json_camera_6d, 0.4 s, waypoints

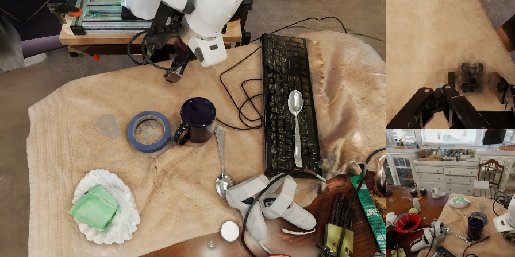R -56 -160 774, -36 34 87, 24 -86 44, 50. Camera 641, 1 -45 -89
{"arm": {"position": [-0.056, -0.160, 0.774], "rotation": [-0.901, -0.368, -0.228, 0.242, -0.864, 0.441], "gripper": 0.050}}

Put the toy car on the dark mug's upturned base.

{"arm": {"position": [-0.056, -0.160, 0.774], "rotation": [-0.901, -0.368, -0.228, 0.242, -0.864, 0.441], "gripper": 0.000}}
